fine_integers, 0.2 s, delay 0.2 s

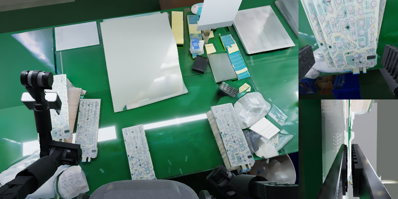R 188 -55 32, 85 53 1, 0 -1 100, 5. L 487 434 324, -4 2 -100, -2 -100 -2, 80. Camera -20 -5 1454, 44 -2 -90, -3 -100 1
18802,-5460,3223,8931,15975,16117,478,48679,43353,32405,-31185,318,564,8000

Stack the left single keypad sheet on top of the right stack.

19070,-6477,3454,8950,16006,16042,0,48691,43326,32418,-31176,338,560,8000
